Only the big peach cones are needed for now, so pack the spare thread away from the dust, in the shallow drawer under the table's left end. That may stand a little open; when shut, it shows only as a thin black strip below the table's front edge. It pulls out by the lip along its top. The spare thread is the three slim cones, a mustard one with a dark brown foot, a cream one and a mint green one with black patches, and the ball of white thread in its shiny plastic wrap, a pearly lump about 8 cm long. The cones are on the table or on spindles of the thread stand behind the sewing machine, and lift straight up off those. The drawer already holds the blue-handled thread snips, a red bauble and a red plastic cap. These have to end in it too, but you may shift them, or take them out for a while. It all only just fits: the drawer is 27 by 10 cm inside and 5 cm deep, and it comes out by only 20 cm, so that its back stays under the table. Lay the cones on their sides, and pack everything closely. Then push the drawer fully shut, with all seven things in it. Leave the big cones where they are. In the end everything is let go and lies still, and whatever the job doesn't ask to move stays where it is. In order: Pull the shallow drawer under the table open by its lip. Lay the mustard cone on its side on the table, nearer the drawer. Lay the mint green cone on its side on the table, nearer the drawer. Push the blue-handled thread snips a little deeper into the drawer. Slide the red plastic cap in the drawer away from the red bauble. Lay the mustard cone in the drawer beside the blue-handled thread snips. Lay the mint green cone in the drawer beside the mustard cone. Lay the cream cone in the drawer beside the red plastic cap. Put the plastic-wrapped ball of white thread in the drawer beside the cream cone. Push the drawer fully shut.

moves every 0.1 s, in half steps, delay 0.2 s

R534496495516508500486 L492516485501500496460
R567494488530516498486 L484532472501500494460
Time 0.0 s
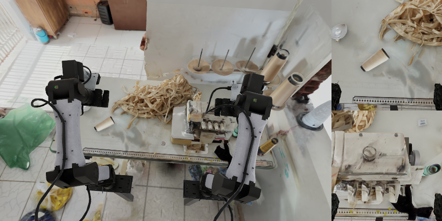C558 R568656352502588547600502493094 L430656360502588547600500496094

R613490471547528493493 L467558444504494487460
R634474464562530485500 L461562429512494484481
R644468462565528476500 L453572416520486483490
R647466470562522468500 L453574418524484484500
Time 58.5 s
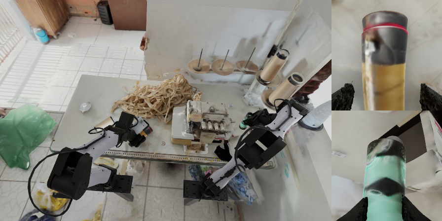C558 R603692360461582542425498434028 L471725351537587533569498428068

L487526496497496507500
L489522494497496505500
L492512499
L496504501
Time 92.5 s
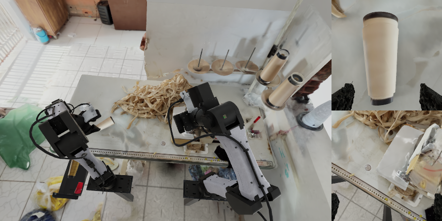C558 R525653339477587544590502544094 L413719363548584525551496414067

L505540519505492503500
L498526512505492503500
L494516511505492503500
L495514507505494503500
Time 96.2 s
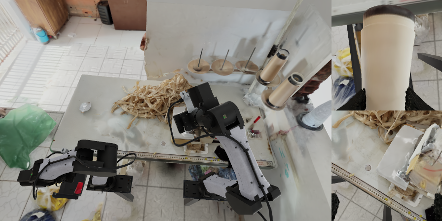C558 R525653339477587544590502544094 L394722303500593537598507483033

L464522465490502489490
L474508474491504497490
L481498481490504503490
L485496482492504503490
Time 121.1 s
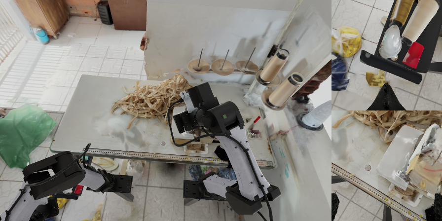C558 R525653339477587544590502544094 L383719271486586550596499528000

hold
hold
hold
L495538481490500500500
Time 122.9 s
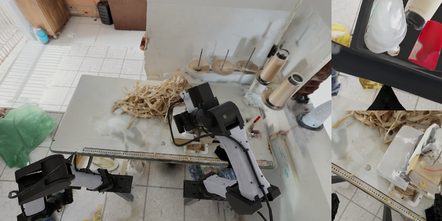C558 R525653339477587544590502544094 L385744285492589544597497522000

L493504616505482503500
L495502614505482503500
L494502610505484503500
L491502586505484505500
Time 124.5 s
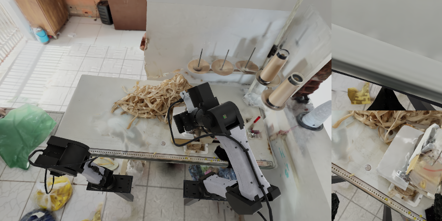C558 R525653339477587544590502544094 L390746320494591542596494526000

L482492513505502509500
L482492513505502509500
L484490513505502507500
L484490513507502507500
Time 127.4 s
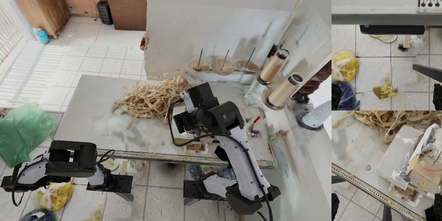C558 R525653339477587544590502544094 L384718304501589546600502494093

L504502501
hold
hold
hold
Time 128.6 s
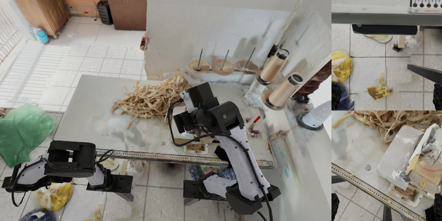C558 R525653339477587544590502544094 L386719304505589546600498494093

hold
hold
hold
hold
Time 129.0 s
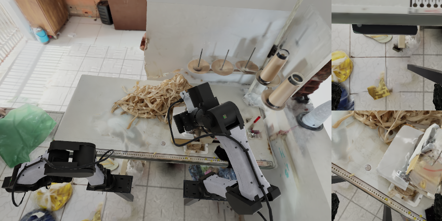C558 R525653339477587544590502544094 L386719304505589546600498494093

done
